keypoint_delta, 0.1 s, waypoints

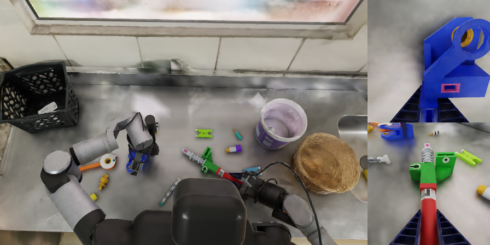R 201 1153 260, -77 43 48, 53 0 85, 24. L -145 1166 364, -1 100 -3, -97 -1 25, 20. Camera 1181, 1 92 40, 100 -1 0

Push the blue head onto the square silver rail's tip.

R500499500513503520488502479 L500493500520500494481500504
